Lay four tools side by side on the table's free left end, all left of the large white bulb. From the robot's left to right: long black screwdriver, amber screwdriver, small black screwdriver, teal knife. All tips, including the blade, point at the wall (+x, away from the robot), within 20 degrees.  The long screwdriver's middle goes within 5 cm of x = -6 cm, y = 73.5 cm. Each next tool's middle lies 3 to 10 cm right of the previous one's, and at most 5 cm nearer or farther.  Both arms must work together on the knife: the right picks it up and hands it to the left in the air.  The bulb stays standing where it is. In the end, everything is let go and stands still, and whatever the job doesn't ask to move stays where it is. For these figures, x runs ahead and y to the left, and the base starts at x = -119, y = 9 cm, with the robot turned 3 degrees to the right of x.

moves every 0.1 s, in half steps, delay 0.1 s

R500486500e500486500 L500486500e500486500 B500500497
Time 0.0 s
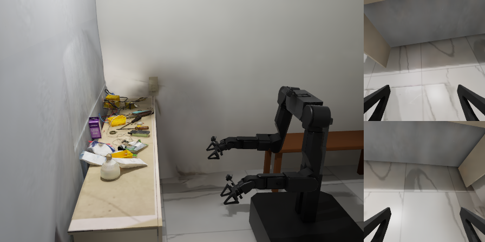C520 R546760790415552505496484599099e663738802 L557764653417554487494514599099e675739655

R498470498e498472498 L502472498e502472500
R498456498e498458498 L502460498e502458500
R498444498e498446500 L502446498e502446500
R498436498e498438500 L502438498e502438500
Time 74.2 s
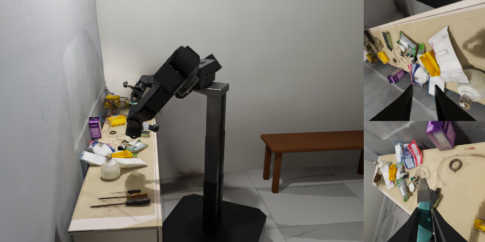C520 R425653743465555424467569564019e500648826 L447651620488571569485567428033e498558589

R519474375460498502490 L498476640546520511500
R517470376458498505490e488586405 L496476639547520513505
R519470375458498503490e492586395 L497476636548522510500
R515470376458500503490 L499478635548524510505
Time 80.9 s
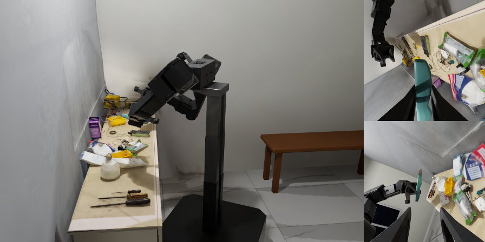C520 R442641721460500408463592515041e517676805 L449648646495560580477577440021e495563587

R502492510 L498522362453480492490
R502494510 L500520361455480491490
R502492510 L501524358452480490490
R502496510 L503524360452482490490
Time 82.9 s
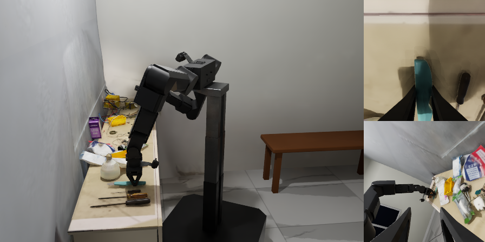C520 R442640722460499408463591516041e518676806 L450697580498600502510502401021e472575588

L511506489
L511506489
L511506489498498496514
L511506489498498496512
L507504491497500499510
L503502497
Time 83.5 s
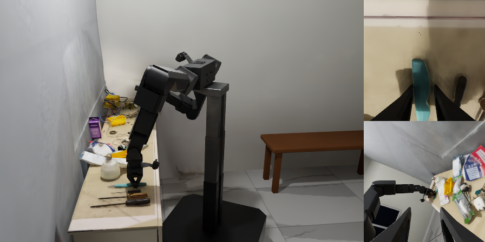C520 R442640722460499408463591516041e518676806 L451698578499600500511500401031e471575588

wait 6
L503494501
L503488501
L503474501
L501460502
L500434500
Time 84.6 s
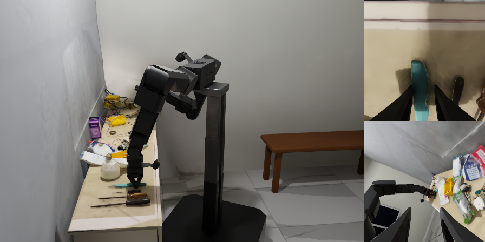C520 R442640722460499408463591516041e518676806 L452695578501600500512500401031e473572589

L499418507
L511400511
L523388514
L539398516
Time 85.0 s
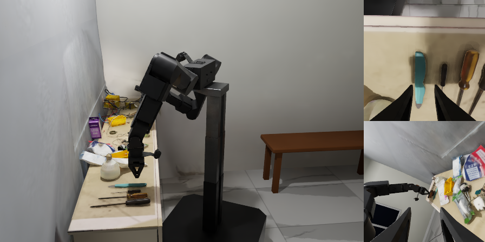C520 R442640722460499408463591516041e518676806 L455678577500600500512500401031e480560592

L546414515e537418541
L542444521e520442533
L537462517
L517480515
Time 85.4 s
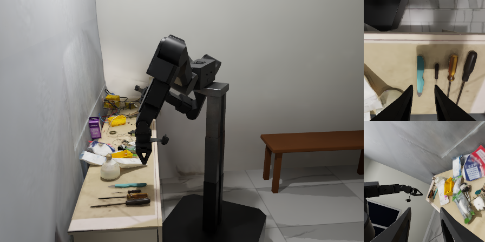C520 R442640722460499408463591516041e518676806 L463667578500600499511499401031e486548597

L505488511
L498492512
L498492512
L498492512
L498492512
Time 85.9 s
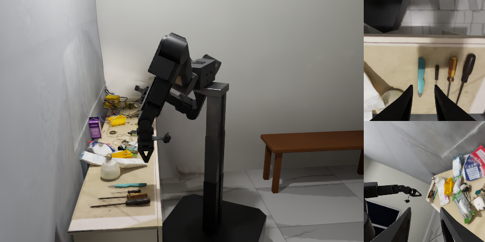C520 R442640722460499408463591516041e518676806 L464666579500600500512500401031e487547598

L498492505
L499494503
L498496501
L499496503
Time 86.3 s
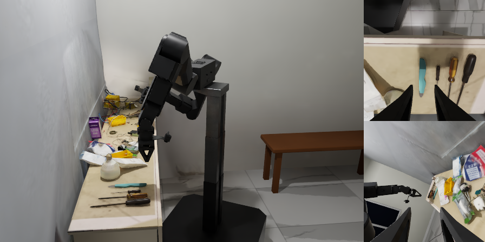C520 R442640722460499408463591516041e518676806 L464666579500600500511500401031e487546598

hold
hold
hold
hold
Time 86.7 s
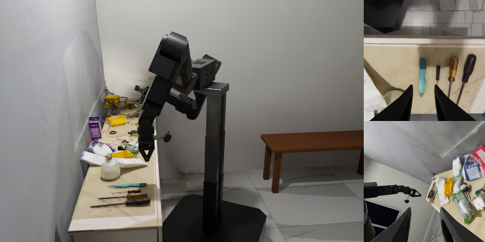C520 R442640722460499408463591516041e518676806 L464665579500600500511500401031e487546598

hold
hold
hold
hold
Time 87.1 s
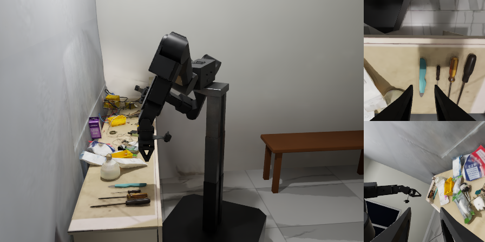C520 R442640722460499408463591516041e518676806 L464665579500600500511500401031e487546598

hold
hold
hold
hold
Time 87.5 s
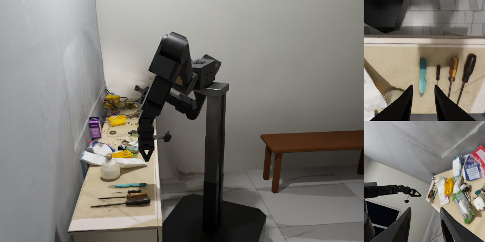C520 R442640722460499408463591516041e518676806 L464665579500600500511500401031e487546598

done
